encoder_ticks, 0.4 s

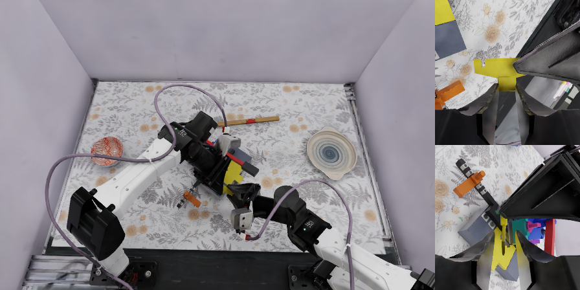R joints 44 64 25 22 -28 -57, 219 -18 170, 28 92 -27, 69 0 73, 26. L joints -36 105 92 -64 36 1, 231 16 174, -18 -58 -79, -60 -57 56, 21. Camera -5 10 909, 46 2 -89, 2 -100 0
2547,2781,2337,2293,1728,1402,26,1637,3242,3100,1320,2459,2056,21

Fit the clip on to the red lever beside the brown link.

2549,2781,2334,2296,1730,1403,0,1638,3242,3100,1320,2459,2056,0
